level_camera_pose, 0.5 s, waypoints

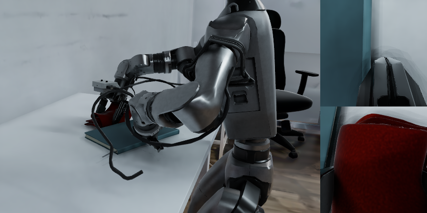R -151 320 922, -33 82 -46, -81 1 59, 62. L -10 319 766, 12 75 65, 63 45 -64, 0. Camera 334, 1 28 96, 100 -3 0
R462580481467582454419501559062 L498580441512575565563545436000

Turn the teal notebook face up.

R465581477470582451418505558021 L493579446508573568561550439000
